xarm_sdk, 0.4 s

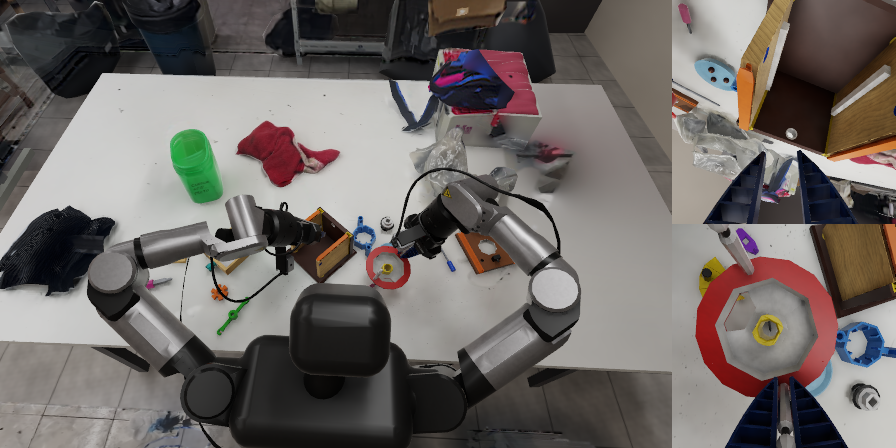R 386 -191 139, -3 39 -92, 85 49 18, 10. L 429 48 163, 44 -49 -75, 43 85 -30, 27. Camera -130 -32 1051, 55 3 -83, 5 -100 0
right.set_servo_cartesian([385.6, -190.7, 138.9, 169.2, -20.2, 123.7])
right.set_gripper_position(80)
left.set_servo_cartesian([429.1, 47.7, 162.6, -158.1, 36.0, 166.5])
left.set_gripper_position(221)

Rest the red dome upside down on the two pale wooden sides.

right.set_servo_cartesian([386.0, -167.8, 155.0, 167.7, -22.5, 115.9])
right.set_gripper_position(0)
left.set_servo_cartesian([433.8, 59.9, 162.9, -152.9, 34.8, 173.4])
left.set_gripper_position(229)
